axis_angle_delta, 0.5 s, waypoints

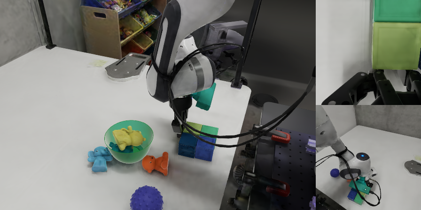R 443 -142 26, -7 0 -100, -7 100 1, 30. Camera 259 519 640, 31 -75 -59, -93 -38 0

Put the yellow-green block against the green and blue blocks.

position: -0.3 0.1 0.8; rotation: 0.19 -0.90 0.40 2.0; gripper: 3.0
